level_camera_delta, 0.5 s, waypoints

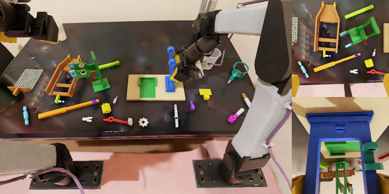R 108 451 442, -61 79 0, -2 -1 -100, 76. L -285 241 347, 0 90 44, 100 0 -1, 93. Camera 547, 0 82 57, 100 0 0

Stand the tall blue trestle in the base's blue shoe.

R498500497502499519459 L500500500
